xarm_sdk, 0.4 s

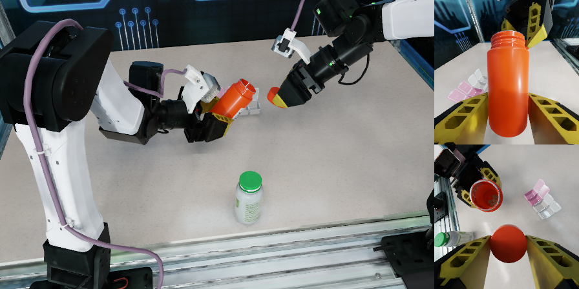R 313 -81 140, 16 68 -72, 85 -46 -25, 51. L 315 40 104, 24 -93 -28, -97 -22 -9, 52. Camera -294 136 620, 71 -9 -70, -14 -99 -1
right.set_servo_cartesian([312.7, -81.2, 139.9, -161.2, -40.4, 49.3])
right.set_gripper_position(464)
left.set_servo_cartesian([315.3, 40.2, 104.3, -162.2, -72.6, -94.2])
left.set_gripper_position(474)

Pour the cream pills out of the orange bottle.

right.set_servo_cartesian([328.3, -185.1, 43.5, -177.0, -25.5, 22.9])
right.set_gripper_position(301)
left.set_servo_cartesian([285.7, 80.9, 73.6, -176.7, -40.3, -86.2])
left.set_gripper_position(327)
